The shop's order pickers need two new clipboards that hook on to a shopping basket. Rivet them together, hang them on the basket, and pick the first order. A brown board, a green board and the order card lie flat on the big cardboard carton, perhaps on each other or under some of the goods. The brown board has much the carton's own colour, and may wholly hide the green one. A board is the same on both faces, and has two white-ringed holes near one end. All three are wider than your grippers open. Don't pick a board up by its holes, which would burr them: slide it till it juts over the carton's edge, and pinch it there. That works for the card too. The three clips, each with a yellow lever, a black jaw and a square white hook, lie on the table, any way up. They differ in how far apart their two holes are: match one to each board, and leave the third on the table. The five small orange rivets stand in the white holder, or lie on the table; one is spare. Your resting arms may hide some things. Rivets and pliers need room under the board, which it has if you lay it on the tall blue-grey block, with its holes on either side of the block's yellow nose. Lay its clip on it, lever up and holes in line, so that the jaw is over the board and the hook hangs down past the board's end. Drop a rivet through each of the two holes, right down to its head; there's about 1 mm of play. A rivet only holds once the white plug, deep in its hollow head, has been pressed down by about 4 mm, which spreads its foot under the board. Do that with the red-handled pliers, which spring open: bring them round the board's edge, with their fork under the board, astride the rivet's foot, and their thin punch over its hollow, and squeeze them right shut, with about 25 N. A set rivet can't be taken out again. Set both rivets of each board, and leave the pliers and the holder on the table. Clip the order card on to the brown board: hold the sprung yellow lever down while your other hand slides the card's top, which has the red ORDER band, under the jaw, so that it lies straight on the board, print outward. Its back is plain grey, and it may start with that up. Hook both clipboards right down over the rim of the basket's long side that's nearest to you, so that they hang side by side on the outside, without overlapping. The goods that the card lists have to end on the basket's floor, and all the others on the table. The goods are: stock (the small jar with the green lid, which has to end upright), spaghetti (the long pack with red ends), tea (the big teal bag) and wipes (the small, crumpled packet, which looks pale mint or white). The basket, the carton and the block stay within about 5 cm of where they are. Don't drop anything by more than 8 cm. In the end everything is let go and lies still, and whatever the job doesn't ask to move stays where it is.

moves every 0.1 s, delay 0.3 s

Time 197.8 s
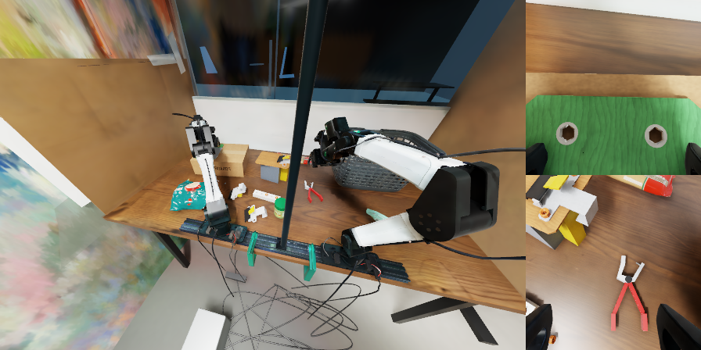C539 R562597393491574566599500514070 L413625487505576564600500491091

L498508481497498498500
L498508480496498498500
L498508479496498498500
L497508479496497498500
L497509478495497498500
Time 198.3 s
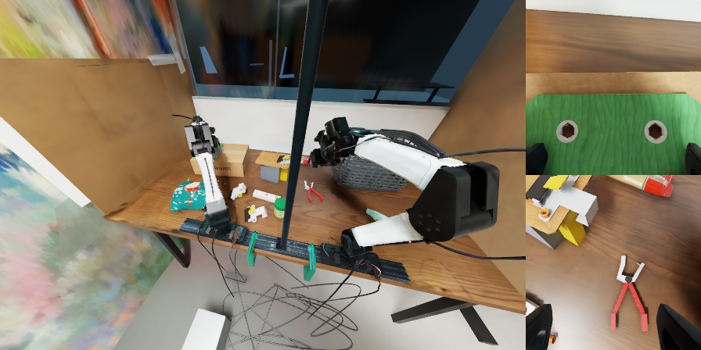C539 R562597393491574566599500514070 L413625486506575566599502489091

L497509477495497498500
L496509476495497498500
L496509475495497498500
L496509475496497499500
L496509474496497499500
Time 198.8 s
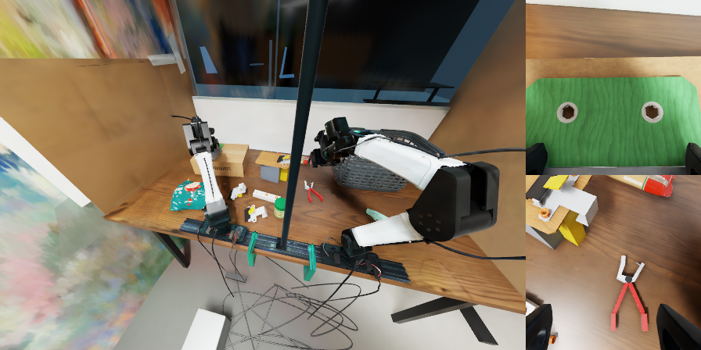C539 R562597393491574566599500514070 L413625482506575566599502489091

L496509474496497499500
L495509474495497498500
L496509475496497498500
L496509475496497498500
L496510477495497499500
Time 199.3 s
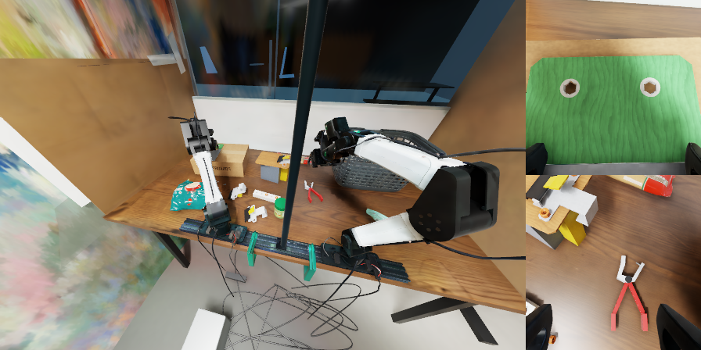C539 R562597393491574566599500514070 L412625477506575566599502489091

L497510478495497499500
L497510478496497499500
L497510477496496499500
L497509479496497498500
L496509481496497499500
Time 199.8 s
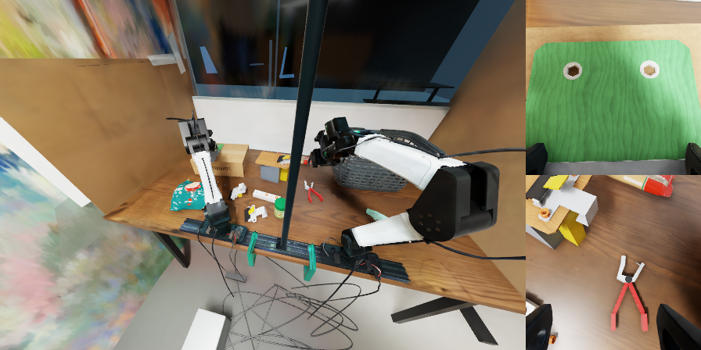C539 R562597393491574566599500514070 L412625474507575566599502488091

L497508483496497499500
L497509484496497499500
L497509485496497499500
L497509485496497499500
L497509485496496499500
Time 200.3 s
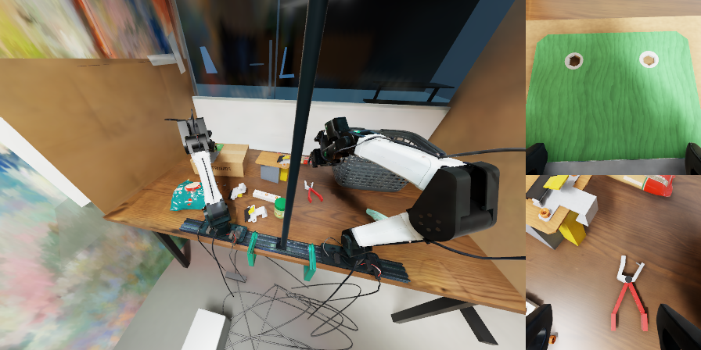C539 R562597393491574566599500514070 L412625472507574567599502488091

L497508487496497499500
L498508491496497499500
L499508494497498499500
L498507495498498499500
L499507496498498499500
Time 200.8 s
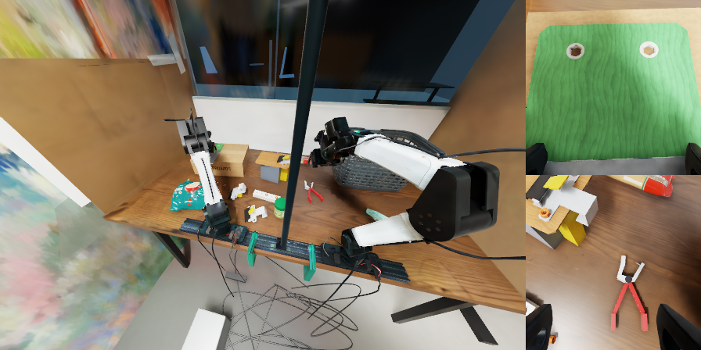C539 R562597393491574566599500514070 L411625469506575566599502489091

L500507497498498499500
L500507498498498499500
L500507498498498499500
L500490500498498499500
L501472503498498499500
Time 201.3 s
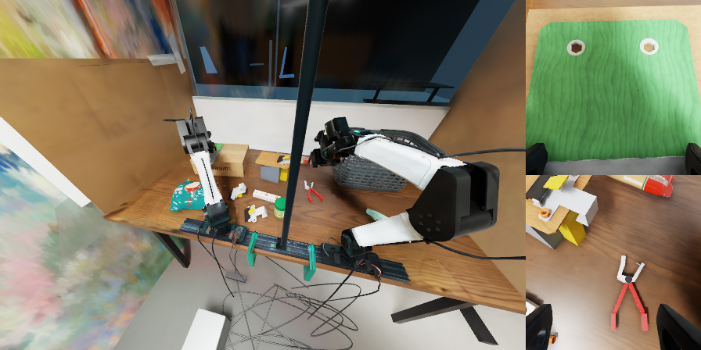C539 R562597393491574566599500514070 L411625468506575566599502489091

L504462497502494495500
L505455495509491494500
L510454486514487491500
L514454480518485489500
L517458478519484486500
L519463477518484484500
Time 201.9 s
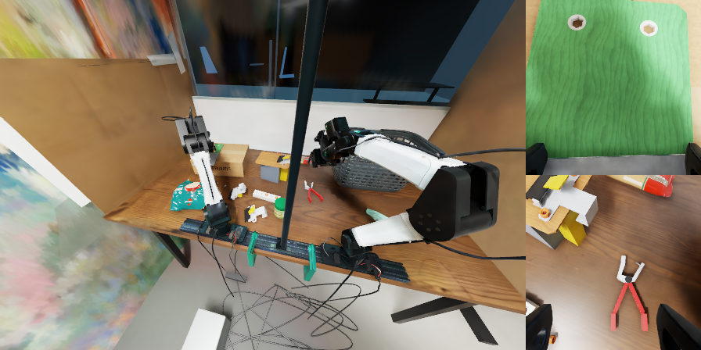C539 R562597393491574566599500514070 L413623462506579561600494498092

L518467479517485483500
L518469481517485483500
L517470484518485483500
L516471485518485483500
L515473486517484483500
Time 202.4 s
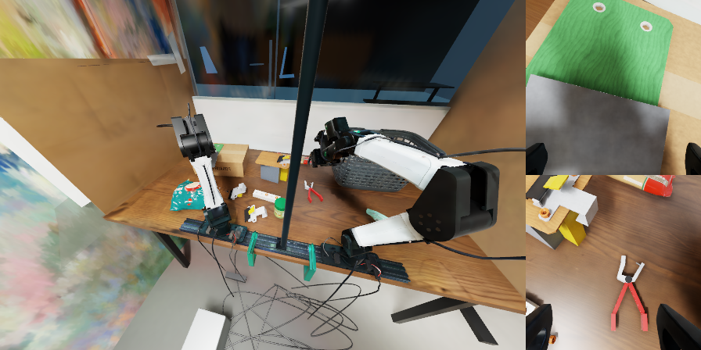C539 R562597393491574566599500514070 L417618449500568574595477521092

L514474487517484483500
L512476488517484484478
L512477489517484484478
L511479490516483485490
L512480491516483485500
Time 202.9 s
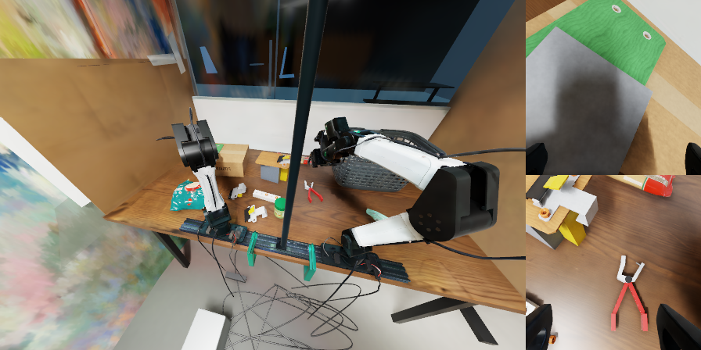C539 R562597393491574566599500514070 L422616439494555583580453537086

L512480492516483485500
L510481492517483485500
L509481494517483485500
L508483494517483485500
L508484495517482485500
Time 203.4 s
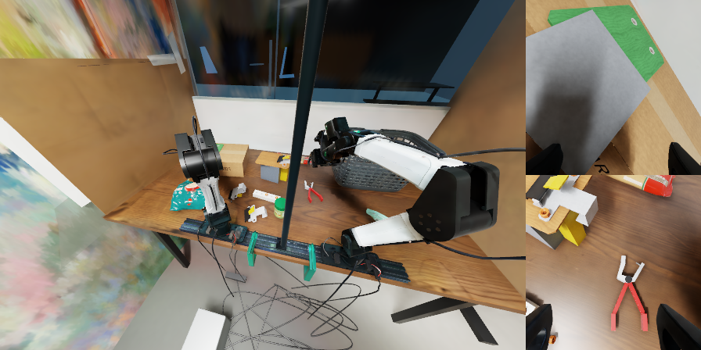C539 R562597393491574566599500514070 L426616431482545588558433546070

L507484495517482485500
L506485497517481485500
L504485497517481486500
L503488499517480485500
L502490500517480485500
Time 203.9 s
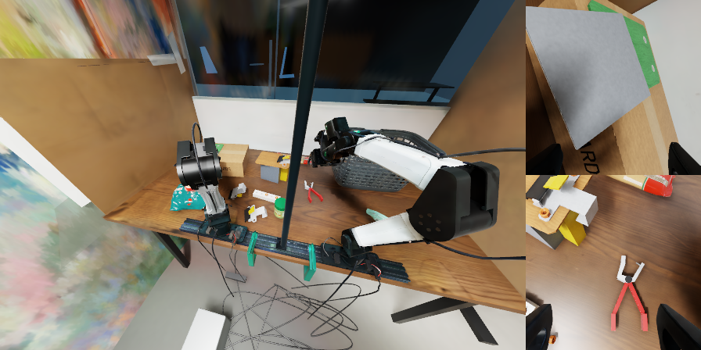C539 R562597393491574566599500514070 L429618426469537588531417546070

L501493503516481486500
L500497503514483487500
L500497504512486489500
L502495505512487490500
L503494506512489491500
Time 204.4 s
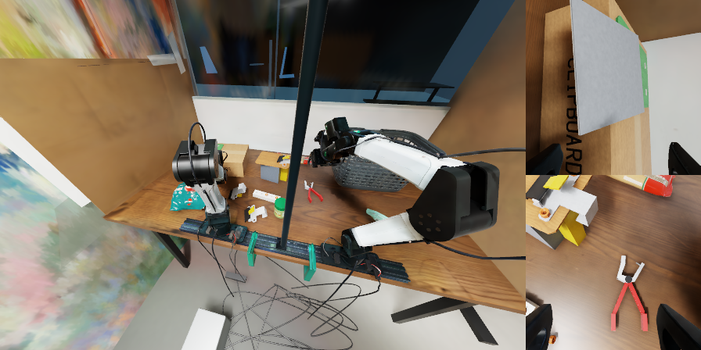C539 R562597393491574566599500514070 L431620424454531583504407537070

L504495507512489491500
L504493507510491493500
L504491508508495496500
L504486509508498499500
L506485511507500500500
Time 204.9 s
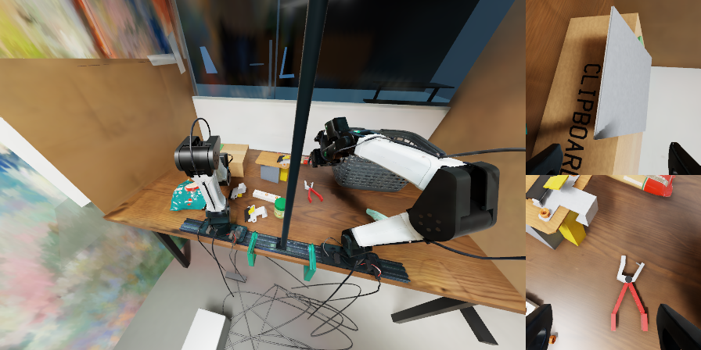C539 R562597393491574566599500514070 L430624423444531577486405528070

L507486511505502501500
L507487511505502501500
L505487511504502501500
L504489509503502501500
L502490508503501501500
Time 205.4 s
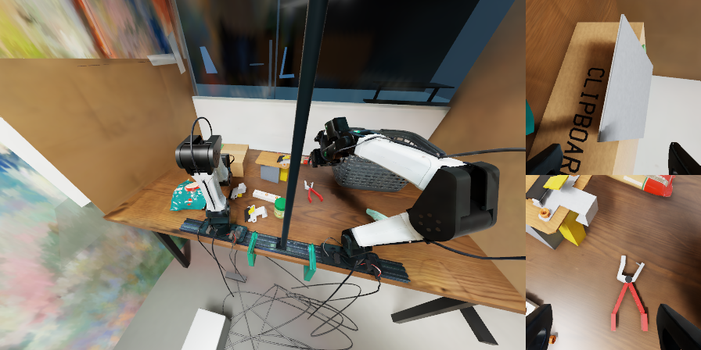C539 R562597393491574566599500514070 L430624422441530575482405524070

L502493505
L501496503
L500498502
hold
hold
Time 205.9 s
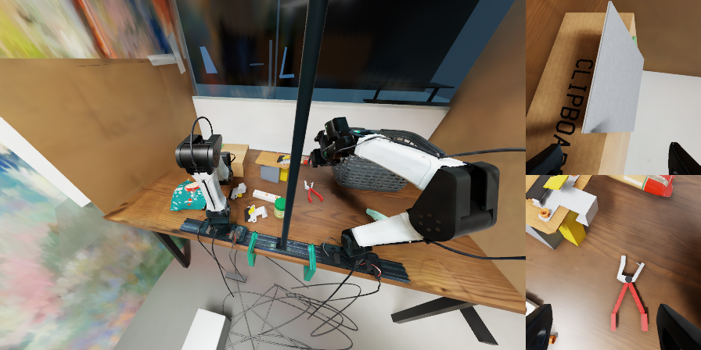C539 R562597393491574566599500514070 L431621424442527577483404521070

hold
hold
L500507502500498500490
L501515504500496500490
L498520506499495500495
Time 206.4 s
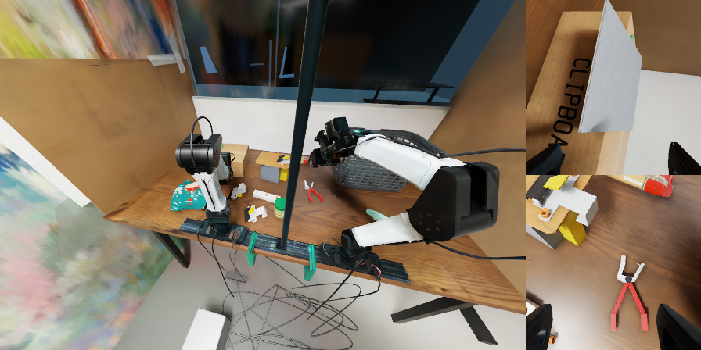C539 R562597393491574566599500514070 L431621425442527577483404521070

L495518507499494499500
L495510504500495498500
L493504505501496498500
L492501505502498498500
L491501506
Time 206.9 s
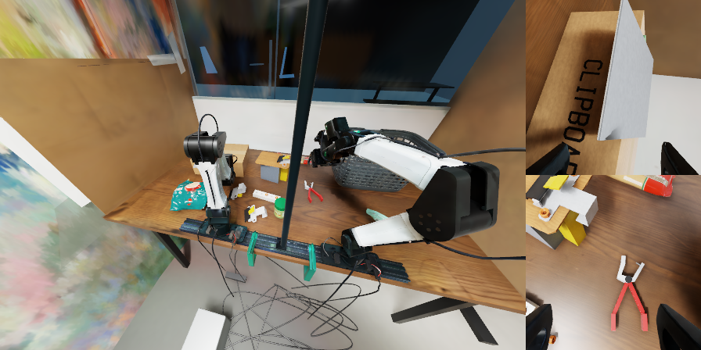C539 R562597393491574566599500514070 L431627428439527575484404522061

L493502503
L493502504
L493502505
L492502506
L492503507
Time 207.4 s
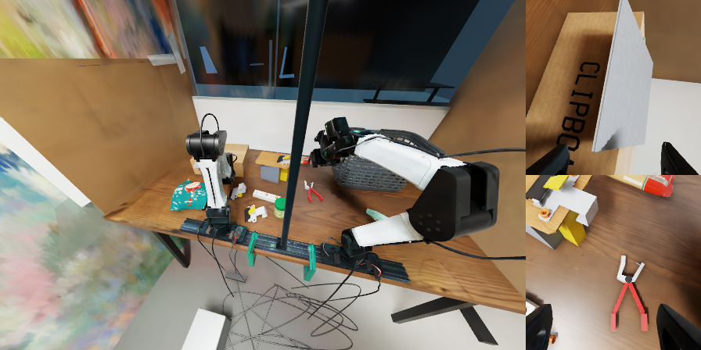C539 R562597393491574566599500514070 L429627430438526574484403520061

L494503505
L496503502
L497503500
L497503500
L497503499
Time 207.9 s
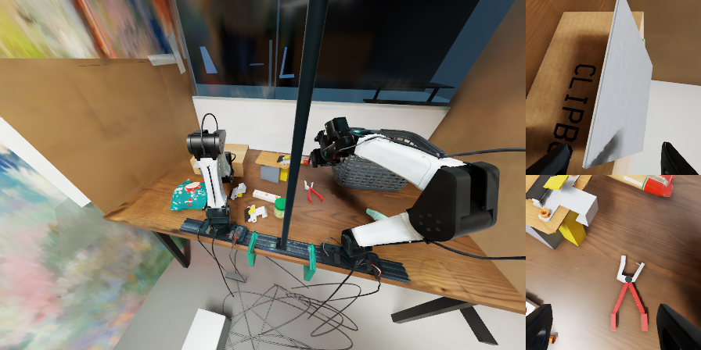C539 R562597393491574566599500514070 L428627433437526574483403519061

L497503499
L498502499
L499502500
L500502499
hold
